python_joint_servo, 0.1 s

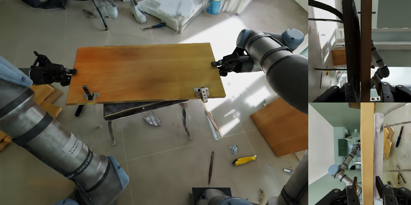R joints -104 -134 -72 -154 160 -90, 566 -270 470, -11 99 0, -1 0 -100, 40. L joints -42 -129 -82 -150 44 90, 522 335 468, 6 -100 0, 0 0 100, 40. Camera 104 2 1027, 45 -1 -89, 0 -100 1
right.servo_j([-1.812, -2.334, -1.257, -2.691, 2.786, -1.572])
right.gripper.move(0.040)
left.servo_j([-0.740, -2.243, -1.433, -2.611, 0.770, 1.563])
left.gripper.move(0.040)

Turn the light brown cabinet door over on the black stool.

right.servo_j([-1.805, -2.327, -1.267, -2.687, 2.792, -1.572])
left.servo_j([-0.746, -2.237, -1.443, -2.606, 0.765, 1.564])
